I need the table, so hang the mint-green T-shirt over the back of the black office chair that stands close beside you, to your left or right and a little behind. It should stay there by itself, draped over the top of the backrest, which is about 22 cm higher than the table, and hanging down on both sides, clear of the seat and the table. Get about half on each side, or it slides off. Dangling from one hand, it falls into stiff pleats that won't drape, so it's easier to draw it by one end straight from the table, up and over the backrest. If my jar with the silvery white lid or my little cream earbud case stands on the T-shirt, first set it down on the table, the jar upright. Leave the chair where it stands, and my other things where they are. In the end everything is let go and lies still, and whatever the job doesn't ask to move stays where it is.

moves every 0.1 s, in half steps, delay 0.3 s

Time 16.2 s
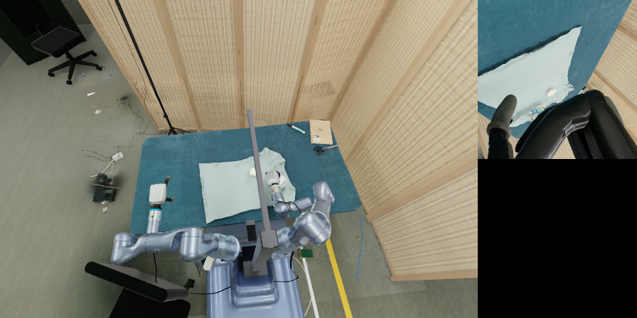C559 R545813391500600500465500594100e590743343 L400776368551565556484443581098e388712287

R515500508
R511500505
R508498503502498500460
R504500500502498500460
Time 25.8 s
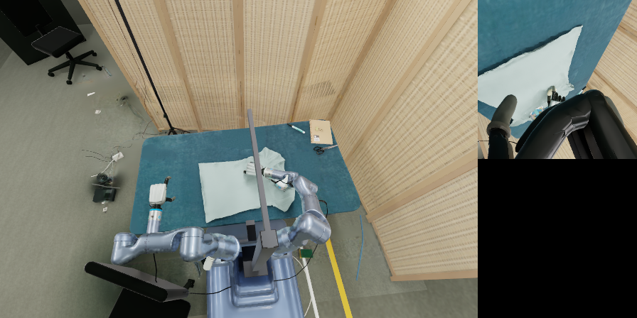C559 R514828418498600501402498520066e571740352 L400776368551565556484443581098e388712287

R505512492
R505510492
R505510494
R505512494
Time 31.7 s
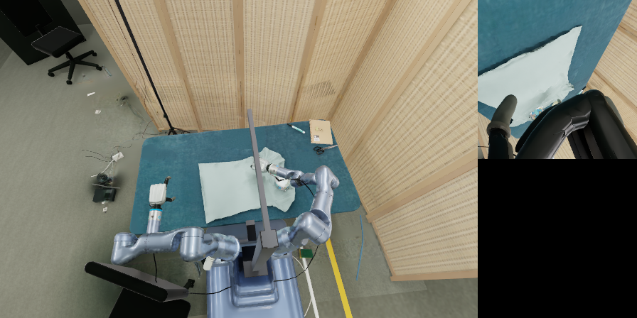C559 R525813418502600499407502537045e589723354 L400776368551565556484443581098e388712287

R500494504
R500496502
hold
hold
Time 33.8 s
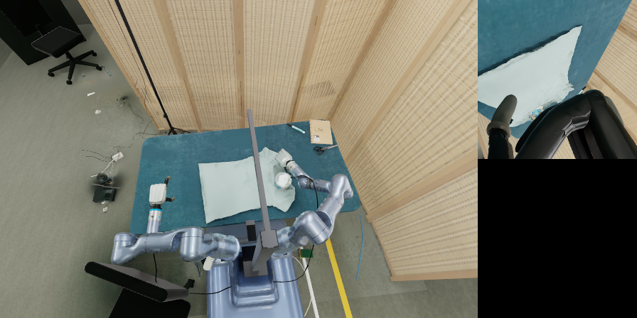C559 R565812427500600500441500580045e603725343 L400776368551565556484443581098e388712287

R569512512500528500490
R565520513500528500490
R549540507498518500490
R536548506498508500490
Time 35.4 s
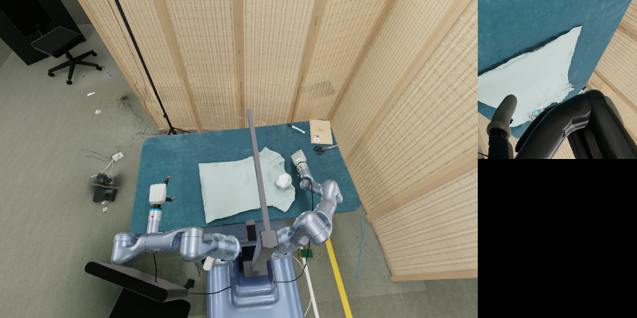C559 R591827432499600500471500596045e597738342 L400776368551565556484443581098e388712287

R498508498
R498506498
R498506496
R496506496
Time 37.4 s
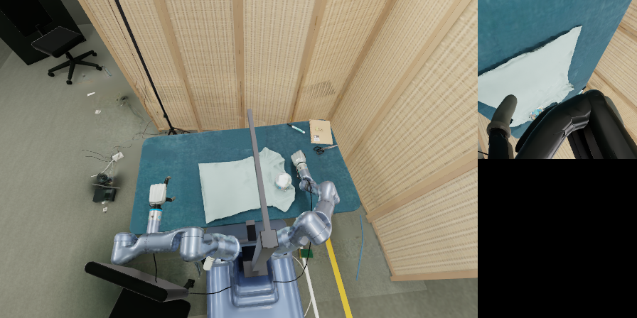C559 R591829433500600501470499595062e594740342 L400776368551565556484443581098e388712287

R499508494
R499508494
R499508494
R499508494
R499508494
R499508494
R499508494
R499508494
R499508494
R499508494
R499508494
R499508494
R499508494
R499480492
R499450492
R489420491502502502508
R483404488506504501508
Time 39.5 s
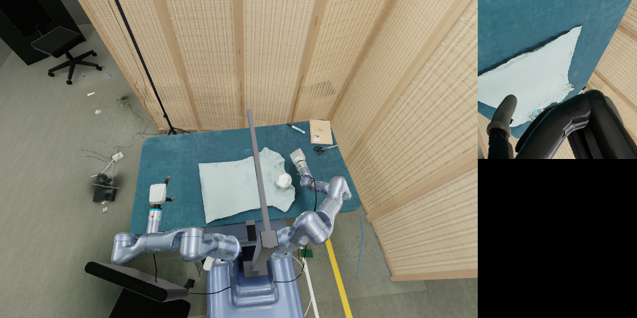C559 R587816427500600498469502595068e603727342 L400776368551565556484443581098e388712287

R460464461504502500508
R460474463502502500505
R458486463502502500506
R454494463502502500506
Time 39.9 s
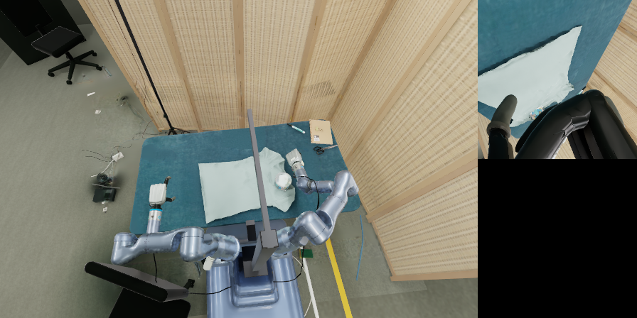C559 R577803418499600498469501595080e605717344 L400776368551565556484443581098e388712287

R454502459502502500507
R454502461502500500506
R454502461502500500506
R452500460502500500505
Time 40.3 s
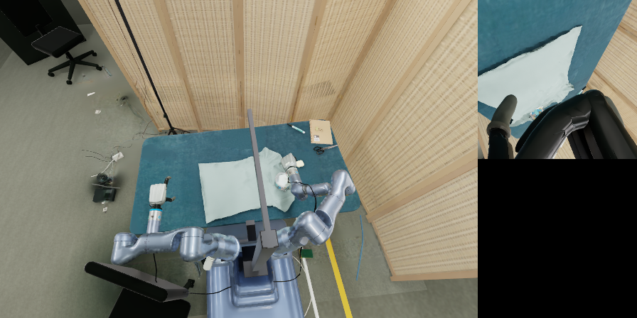C559 R568802409500600498470502595085e602719346 L400776368551565556484443581098e388712287

R470498479
R476498483504502500506
R478496481504502498505
R468500476
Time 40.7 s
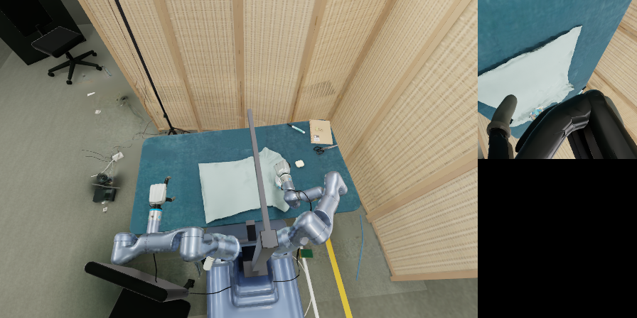C559 R559804401500600497469502595088e598726347 L400776368551565556484443581098e388712287

R485496490
R489496495502500500506
R487494492504502500506
R485496490
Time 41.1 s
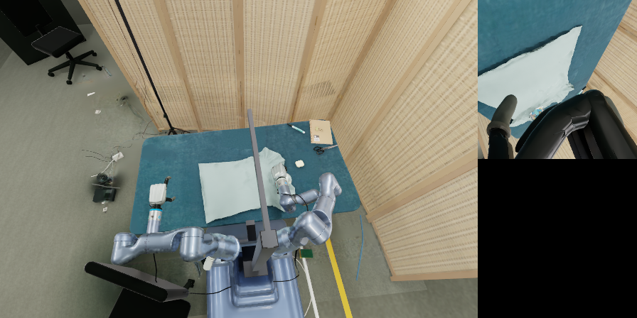C559 R554805396500600498470502595090e594731348 L400776368551565556484443581098e388712287

R489496495
R492496497
R490494497
R491494495
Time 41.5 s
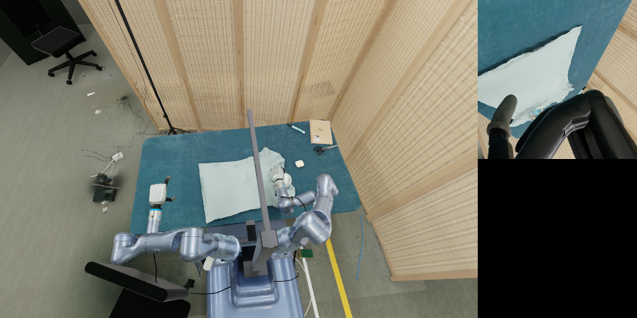C559 R551805393500600498470502595092e591734348 L400776368551565556484443581098e388712287

R490494497
R496496502
R500494504
R503494506
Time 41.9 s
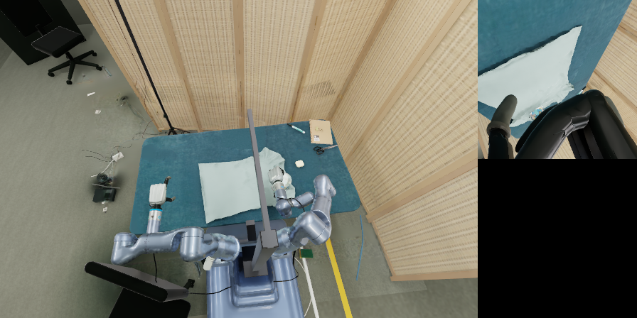C559 R549805391500600498470502595092e590735348 L400776368551565556484443581098e388712287

R501494506
R501494506
R503494506
R503494506
R502496504
R502498504
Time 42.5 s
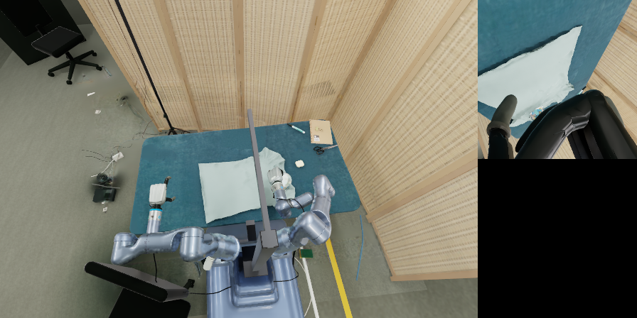C559 R548805391500600499470501595092e589736348 L400776368551565556484443581098e388712287

hold
hold
hold
R506520503
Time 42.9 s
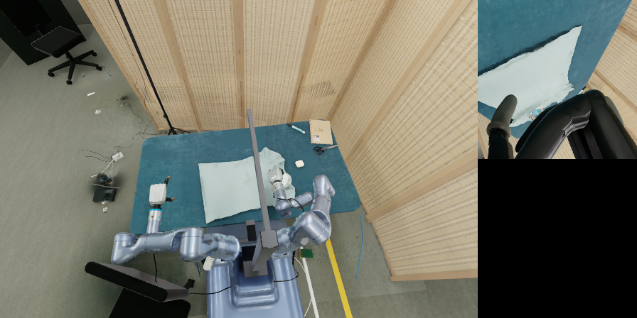C559 R549805392500600499470501595092e589736348 L400776368551565556484443581098e388712287

R509536505
R508534499
R508526501
R512526503500498500500
R514526502
R510518499
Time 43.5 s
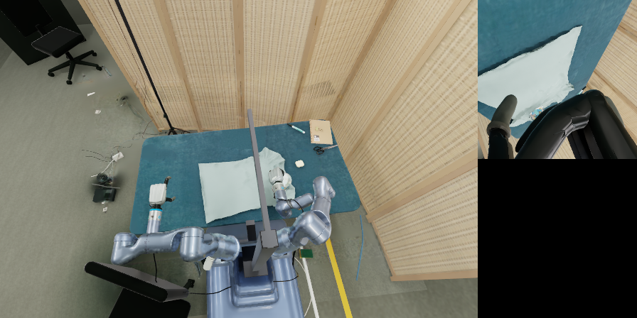C559 R550810393499600500470500596092e589738347 L400776368551565556484443581098e388712287

R508510501
R512506501
R516502504
R516502502
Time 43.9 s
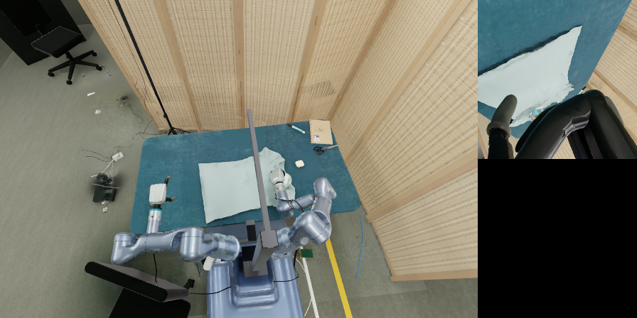C559 R552813394499600500470500595092e591738346 L400776368551565556484443581098e388712287

R514502502
R510502501
R506502501500498500465
R502502498500498500465
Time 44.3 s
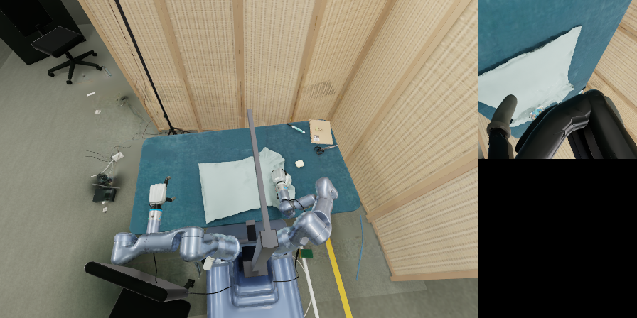C559 R555814394499600500470500595093e592737346 L400776368551565556484443581098e388712287

R504502498498500498473
R502502498498500498473
R502502498498500500473
hold
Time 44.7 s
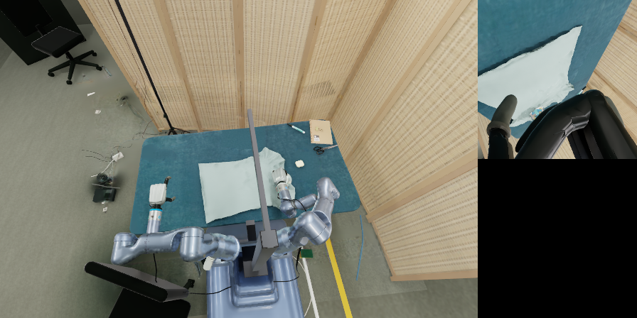C559 R556814395499600500469500595091e593736345 L400776368551565556484443581098e388712287

hold
hold
hold
R502492498
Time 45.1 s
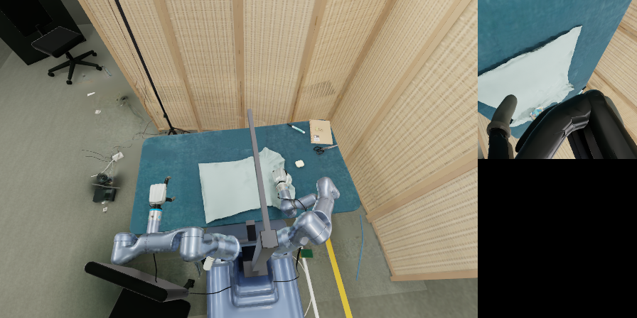C559 R556814395499600500469500595091e593736346 L400776368551565556484443581098e388712287

R504482498
R514478504
R521478510
R521484508
R515490506
R513492506
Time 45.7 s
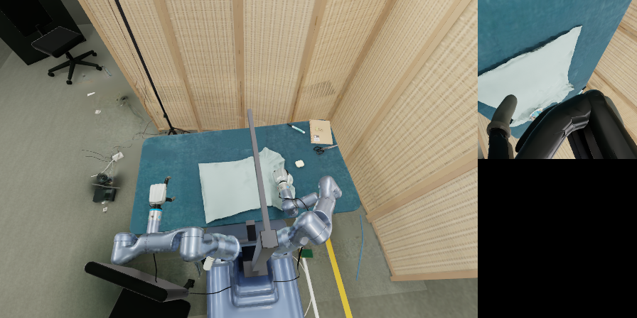C559 R558812394500600498469502595091e595733346 L400776368551565556484443581098e388712287

R513494508
R511494507
R511494507
R511494507
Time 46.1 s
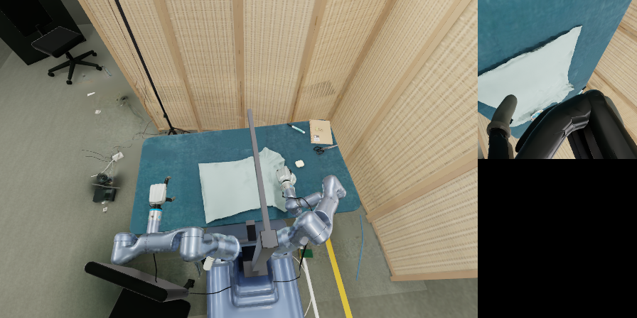C559 R562811394500600498470502595091e598731345 L400776368551565556484443581098e388712287

R508494505
R504494504
R499496506
R495496506
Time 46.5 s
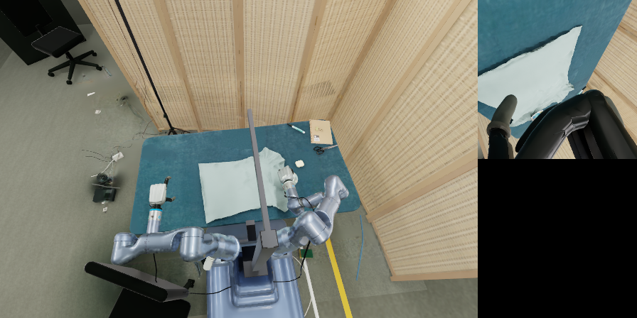C559 R564810395500600498469502595091e600729344 L400776368551565556484443581098e388712287

R495496506
R495494506
R497494506
R498496504
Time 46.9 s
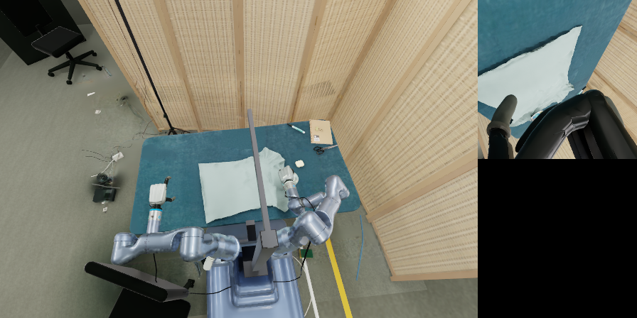C559 R565810395500600498469502595091e600729344 L400776368551565556484443581098e388712287

R498496504
R500498502
hold
hold
hold
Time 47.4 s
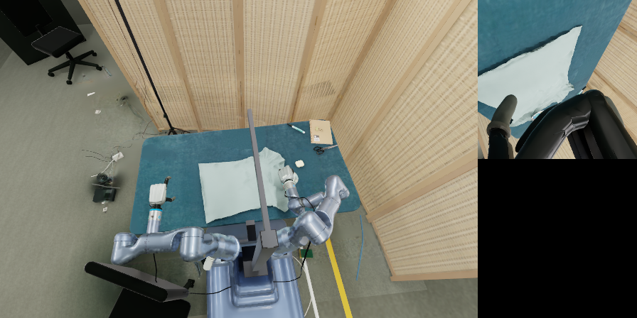C559 R565810395500600499469501595091e600729344 L400776368551565556484443581098e388712287

R528502503
R554502506
R574502506
R570504506
R568504505
R560504503
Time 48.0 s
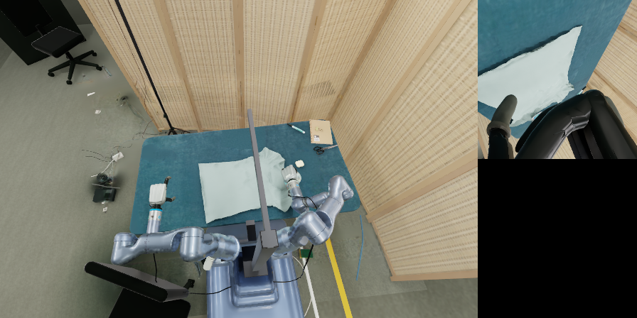C559 R571810396499600499469500595091e604726342 L400776368551565556484443581098e388712287

R544502503
R534508502
R528510501
R526512499
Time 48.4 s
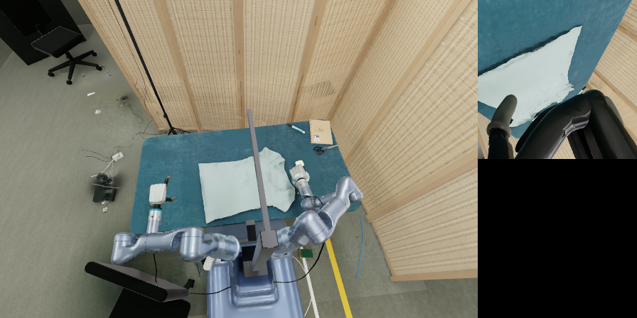C559 R583811397499600499469500595091e609720338 L400776368551565556484443581098e388712287

R522510500
R518508500
R512510499
R506512499
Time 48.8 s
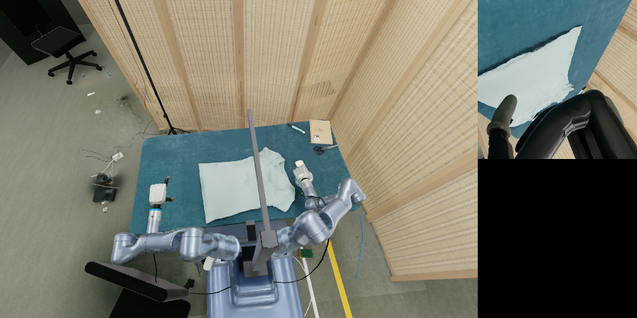C559 R588812398499600499469500595091e611719336 L400776368551565556484443581098e388712287

R504516498
R502518498
R502512496
R500506496
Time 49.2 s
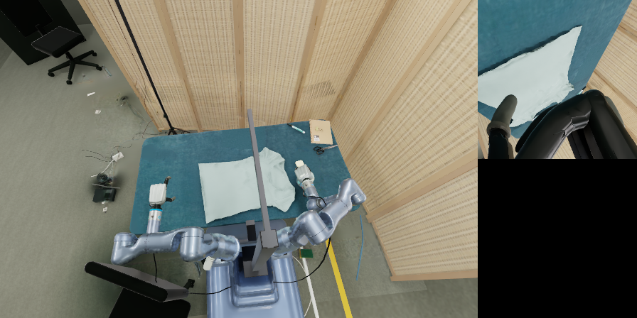C559 R590814398499600500469500595091e611720336 L400776368551565556484443581098e388712287

hold
hold
hold
R500502498500500500514
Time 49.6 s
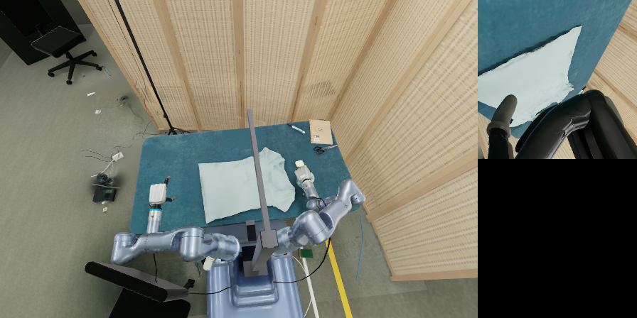C559 R591815398499600499469500595091e611721335 L400776368551565556484443581098e388712287

R500502498500500500511
R498502500500500500510
hold
hold
hold
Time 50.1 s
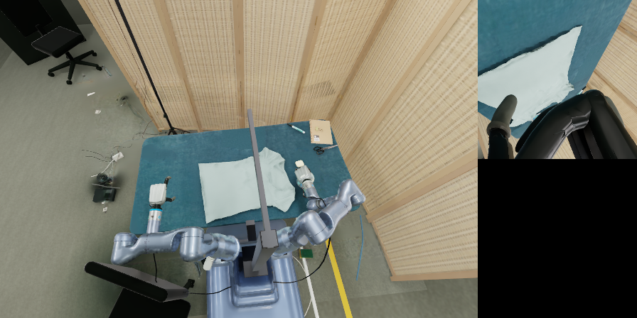C559 R591816398499600499469500595092e611722335 L400776368551565556484443581098e388712287

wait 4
R479496492 L513518508490488499500
R457492485 L527536513482474500500
R451468485 L538540516480472496493
R465442490 L536538516481472492493
R482448498 L527526511487482492500
R504450496 L527524511489484493496
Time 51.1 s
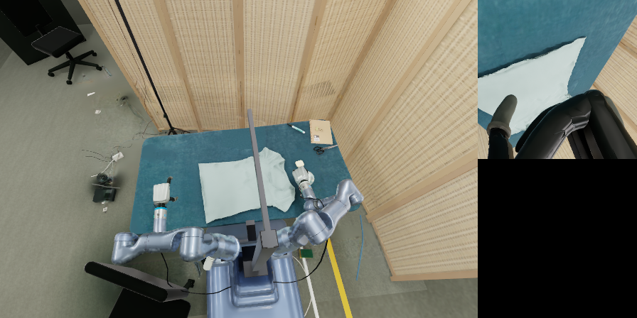C559 R586814396500600499469501595092e610722336 L402781370542571556476449583097e389713288

R523440490 L523528513486480498500
R527438493 L529526513487480494500
R533446492 L529526513487480494500
R544448489 L529530513486478496500
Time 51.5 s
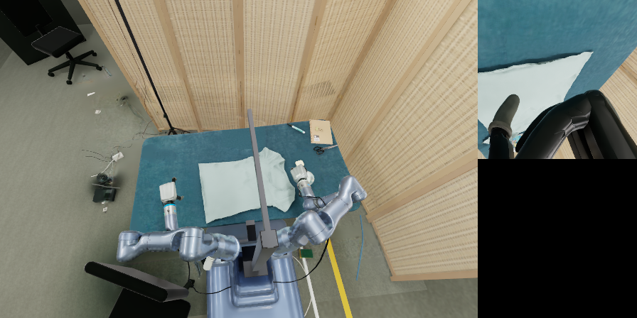C559 R582806395499600499469501595092e611716337 L406786372536576554464457583091e389717290

R547450489 L531528513489480495500
R544452487 L531528513487480494492
R546448485 L529530513484478496492
R546452487 L531528513489480495500
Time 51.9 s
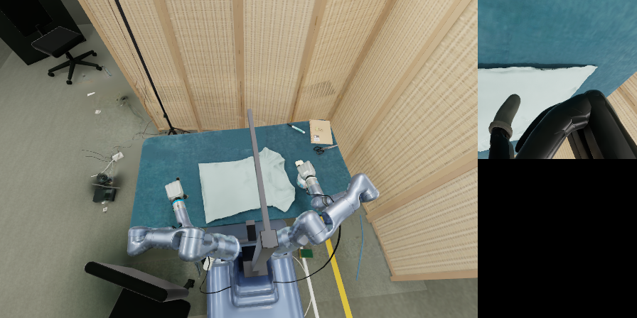C559 R589794393499600499469500595092e614703333 L410792374528582551452466581089e392727296

R527474493 L533534514486476496500
R506494497 L534540516480472498500
L544546519478470496492
L542546517478470496492
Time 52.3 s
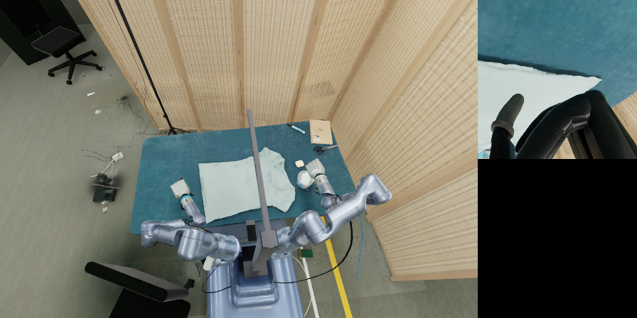C559 R599784391499600500469500595092e616689326 L416798377521586546438475575080e401739306

L542546517478470498492
L542544517478470498500
L541542515480472498495
L535536512482476498500
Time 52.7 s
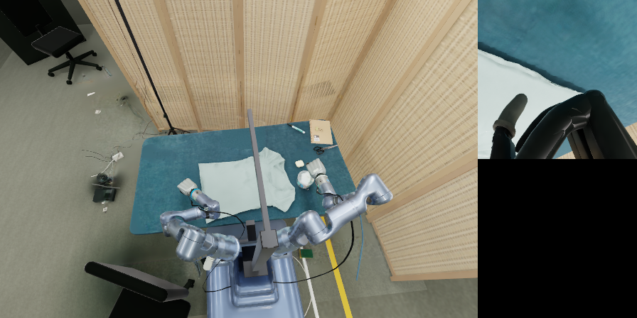C559 R599783391500600500469500595092e616688325 L422807380513592536424486563071e416749318

L529528509486482498500
L519516506492490497500
L514514504494492499500e525482529
L510514503492490499500e527476533
